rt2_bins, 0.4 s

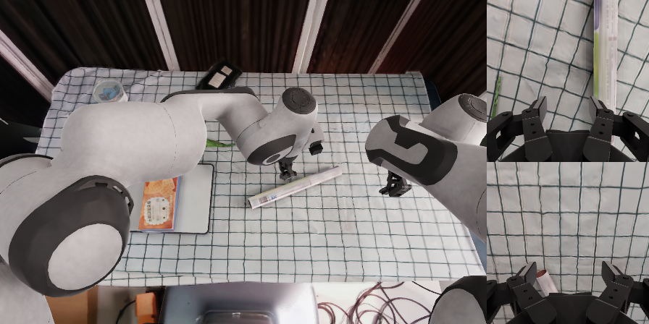R 502 -389 124, 0 8 -100, -100 -7 -1, 80. L 537 -119 75, 1 0 -100, -93 -36 -1, 52. Camera 188 -27 865, 41 2 -91, 6 -100 0

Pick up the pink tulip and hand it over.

0 144 167 133 142 128 129 15 154 166 130 129 128 117 98
